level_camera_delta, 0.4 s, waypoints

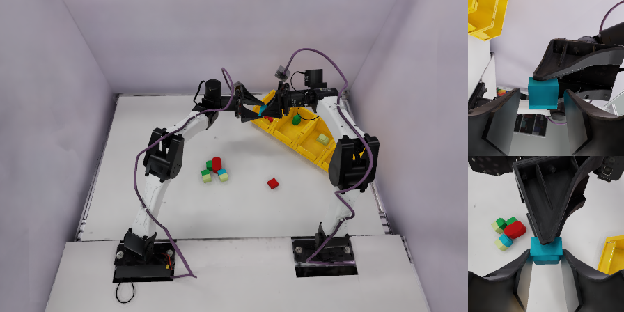R 114 715 626, -93 32 21, 30 25 92, 31. L 94 724 635, 100 6 4, 5 -96 26, 52. Camera 947, 0 86 51, 100 0 0

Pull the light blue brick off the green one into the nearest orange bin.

R535512484489507494469 L467514499500487507508
